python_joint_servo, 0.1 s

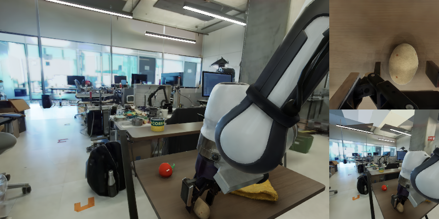R joints 28 49 -3 -109 7 168 14, 581 265 21, 14 7 -99, -9 99 5, 70. Camera 263 526 361, 90 -40 -17, -40 -92 4
arm.servo_j([0.491, 0.864, -0.058, -1.907, 0.124, 2.932, 0.244])
arm.gripper.move(0.070)

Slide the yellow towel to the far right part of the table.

arm.servo_j([0.486, 0.771, -0.069, -1.970, 0.118, 2.905, 0.232])
